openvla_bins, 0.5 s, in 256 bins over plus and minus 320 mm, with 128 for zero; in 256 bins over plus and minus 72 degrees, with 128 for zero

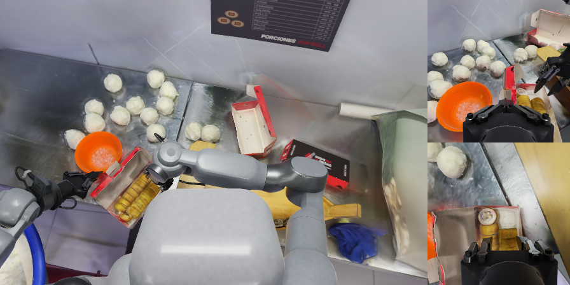R -198 135 1234, -29 29 91, 76 65 4, 47. L -347 93 1141, 47 -27 84, 80 54 -27, 0. Camera 1253, -1 -43 -90

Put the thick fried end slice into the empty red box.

125 122 132 129 126 129 138 120 125 133 128 128 128 0
